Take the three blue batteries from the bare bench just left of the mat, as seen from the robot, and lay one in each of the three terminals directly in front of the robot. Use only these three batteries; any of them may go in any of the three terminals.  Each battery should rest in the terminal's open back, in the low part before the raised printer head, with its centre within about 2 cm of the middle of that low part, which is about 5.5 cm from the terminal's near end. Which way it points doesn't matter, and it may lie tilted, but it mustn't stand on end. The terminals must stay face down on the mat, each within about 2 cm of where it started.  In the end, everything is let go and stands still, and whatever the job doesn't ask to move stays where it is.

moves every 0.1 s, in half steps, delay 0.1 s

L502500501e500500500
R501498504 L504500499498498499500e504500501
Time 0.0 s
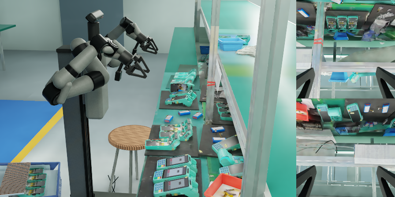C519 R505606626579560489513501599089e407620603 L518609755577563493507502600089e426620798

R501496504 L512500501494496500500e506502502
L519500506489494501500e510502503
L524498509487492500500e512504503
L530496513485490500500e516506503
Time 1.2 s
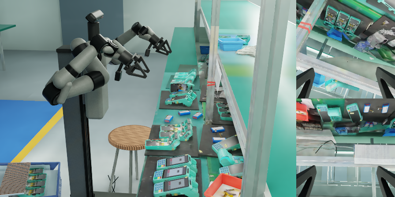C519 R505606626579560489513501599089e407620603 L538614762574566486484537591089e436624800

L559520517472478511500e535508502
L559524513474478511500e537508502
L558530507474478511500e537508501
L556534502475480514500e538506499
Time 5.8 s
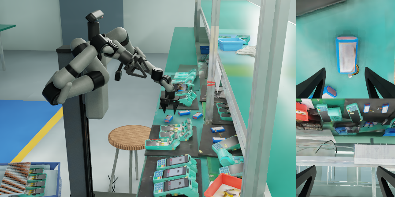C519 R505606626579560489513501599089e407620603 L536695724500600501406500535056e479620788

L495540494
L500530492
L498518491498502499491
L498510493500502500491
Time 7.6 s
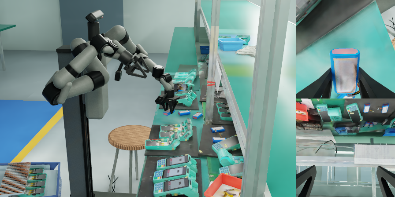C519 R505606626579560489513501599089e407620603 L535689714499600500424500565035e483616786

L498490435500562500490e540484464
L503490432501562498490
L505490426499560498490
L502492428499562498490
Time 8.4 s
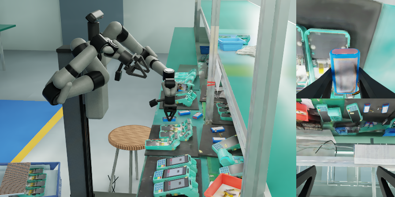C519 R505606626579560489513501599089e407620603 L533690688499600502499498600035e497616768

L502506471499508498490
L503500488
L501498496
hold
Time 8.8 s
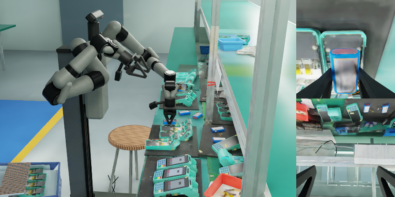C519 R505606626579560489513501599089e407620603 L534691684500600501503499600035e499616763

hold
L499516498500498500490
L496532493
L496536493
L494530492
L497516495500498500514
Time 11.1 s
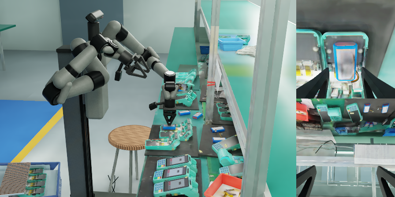C519 R505606626579560489513501599089e407620603 L534691686499600500500500600046e499614765

L556492637502478499506
L554500643502476501508
L552500642502476501505
L556500644502474501505
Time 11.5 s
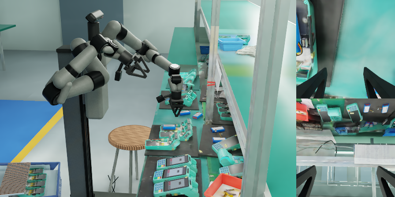C519 R505606626579560489513501599089e407620603 L547689714500600500483500599054e494606777

L553500645502474501500
L547504631502480501500
L540510618502484501500
L524522580502492501500
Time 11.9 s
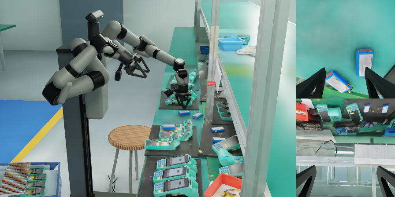C519 R505606626579560489513501599089e407620603 L558688739500600500468500595056e491603782

L511532553
L500524523
L497512503
L497500495
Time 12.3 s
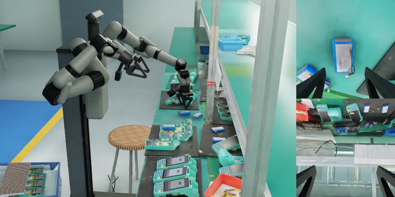C519 R505606626579560489513501599089e407620603 L559693746499600501466498594056e491604783

hold
hold
hold
hold
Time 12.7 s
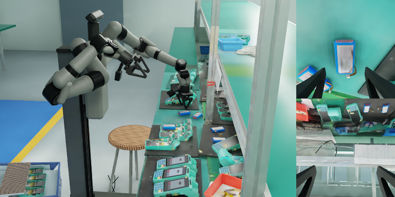C519 R505606626579560489513501599089e407620603 L559693746499600501467499594056e491605782

hold
L500514500
L501528498
L499546498
L495556496
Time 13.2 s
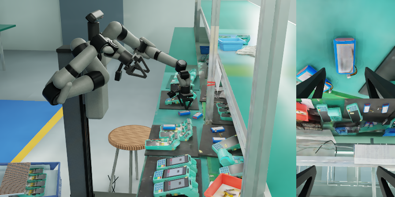C519 R505606626579560489513501599089e407620603 L560695746501600502467499595056e492606782

L495548496
L495534494
L499516496498500501491
L498508499498500501491
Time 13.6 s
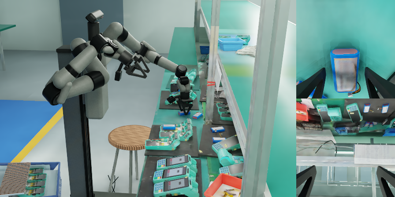C519 R505606626579560489513501599089e407620603 L560703746500600501468499595054e493611779

L498506499500500500470
L498506499502500501476
L496506499500500500487
L496506499499500502489
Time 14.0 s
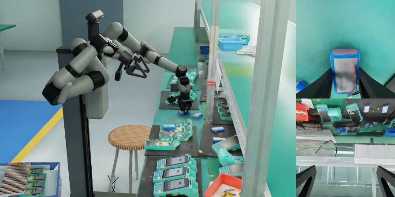C519 R505606626579560489513501599089e407620603 L560703746500600501468499595036e492611779

L496506499499498502489
L498504499500498500489
L496504499
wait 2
L499480502
L500458500
L498426493502502501490
L505400491
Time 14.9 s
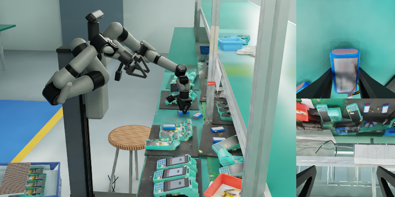C519 R505606626579560489513501599089e407620603 L557698744498600500468500595036e492608781

L502404471501506496490
L494422457501508496490
L475456430502512499490
L466478411502514501490
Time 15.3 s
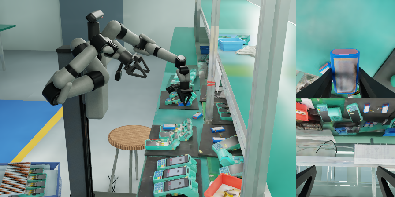C519 R505606626579560489513501599089e407620603 L557684737500600500472500596036e491601783

L461488391502516501490
L459490369501520498490
L456486358499522498490
L458488360501522498490
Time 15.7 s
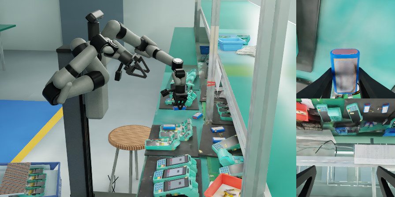C519 R505606626579560489513501599089e407620603 L547683712499600500484500599036e495604776

L458490367501520498490
L457490362501522498490
L455492362501522498490
L455496362500520500490
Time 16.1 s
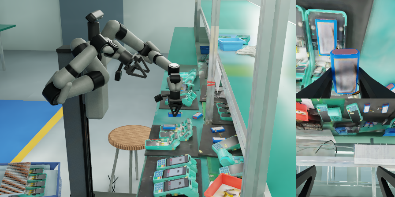C519 R505606626579560489513501599089e407620603 L540683689500600500497500600036e500609766

L463510385500512500490
L468524403500508500490e517512422
L477538443e510504445
L493538469
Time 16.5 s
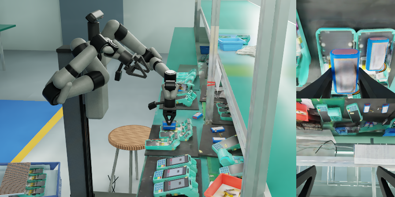C519 R505606626579560489513501599089e407620603 L531687667499600500506500600036e504614751

L508516488
L506506500
hold
L501496498
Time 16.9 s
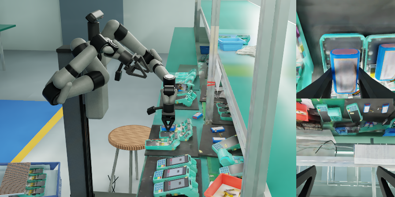C519 R505606626579560489513501599089e407620603 L531691665499600501506499600036e504615747

L502498499
L502498499
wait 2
L502514499
L503532497500496500490
L501536498
L498532501
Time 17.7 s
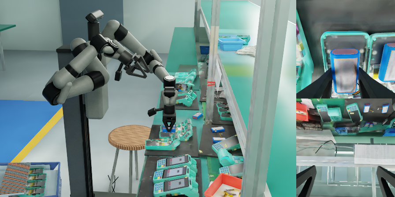C519 R505606626579560489513501599089e407620603 L532694664500600500504500600036e504616746

L498518501500500500514
L500508500500500500513
L498504499502500501510
L499504502
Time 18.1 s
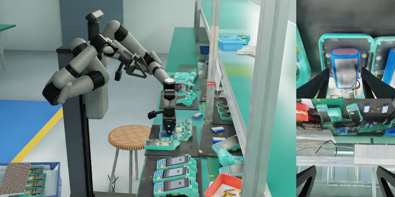C519 R505606626579560489513501599089e407620603 L532696664500600500504500600046e504618745

L499504504
L500504506
L498504506
L498504506
L499502504
hold
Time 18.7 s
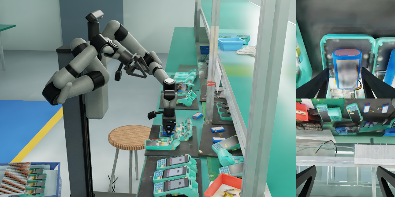C519 R505606626579560489513501599089e407620603 L532696664500600500504500600046e504618745

hold
L501482502
L501462502
L513442514498498499500
L522430525499496498500
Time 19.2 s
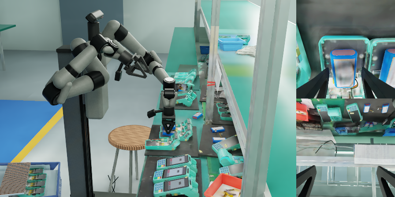C519 R505606626579560489513501599089e407620603 L531693665499600501504499600046e504616747

L542444554499484498500
L554460572501476498500e499452552
L564482594501464498505e493458558
L575488601499456498505
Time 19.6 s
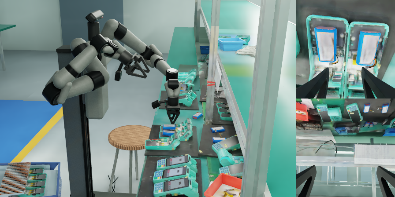C519 R505606626579560489513501599089e407620603 L541684678500600502488498599048e504609757

L572496609498452499506
L572496609498452499500
L573496607499452498506
L571498606498450499500
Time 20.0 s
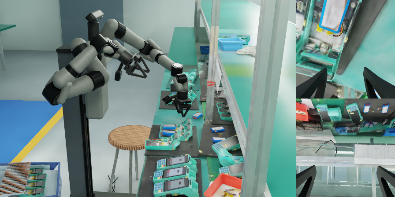C519 R505606626579560489513501599089e407620603 L554683699499600502457498590054e501605766

L572500611498450499500
L574500611498450499500
L571502606499454498500
L568506601499456498500
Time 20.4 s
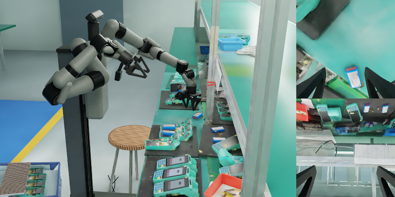C519 R505606626579560489513501599089e407620603 L568683721499600502429498571056e499604771

L554520580498470499500
L544534563498480499500
L524544526498494499500
L511544499
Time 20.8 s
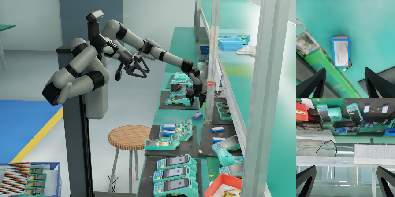C519 R505606626579560489513501599089e407620603 L577688736499600503418497557056e499605771

L506524487
L505504489
L507494492
L509492492
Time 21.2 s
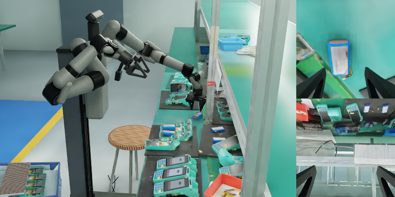C519 R505606626579560489513501599089e407620603 L576694736497600502418497557056e500609769

L509492492
L509492492
L506494493
L504496495
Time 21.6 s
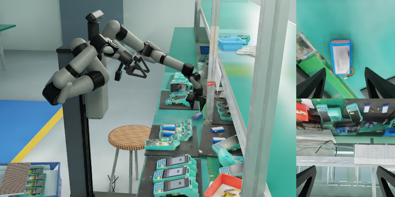C519 R505606626579560489513501599089e407620603 L577693736498600501418498557056e500609769

L503496497
hold
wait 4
L502514501
L504528499
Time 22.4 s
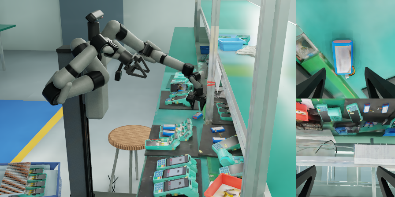C519 R505606626579560489513501599089e407620603 L578693735500600501419499558056e500609767

L502546499499498502500
L496560499
L492552498
L493538496
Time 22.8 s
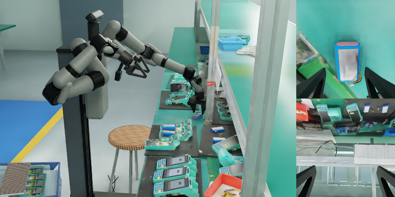C519 R505606626579560489513501599089e407620603 L579700735500600501418499558056e502612764

L496520499500498500492
L498510501500498500492
L497506503500498500470
L496506505499498502475
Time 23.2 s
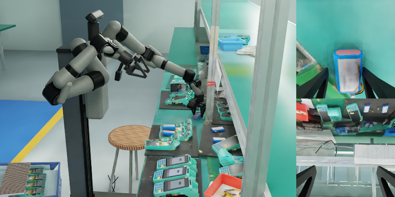C519 R505606626579560489513501599089e407620603 L579703735500600501418499558037e502614762

L496506505499498502487
L495506503500498500489
L495506503500498500489
L498506501500500500489
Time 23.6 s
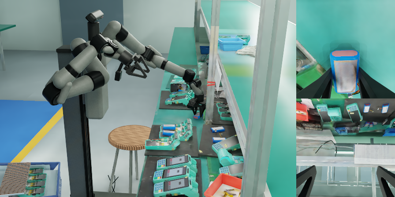C519 R505606626579560489513501599089e407620603 L579703735500600500418500557035e502614762

L498504501
L498504499
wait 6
L496480501
L491460502
L484426497502502501490
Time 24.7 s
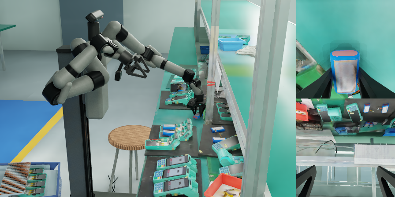C519 R505606626579560489513501599089e407620603 L577701733499600499418500558035e501612765

L487398496504504499490
L481400478502510499490
L470420466502512499490
L450456442504520501490
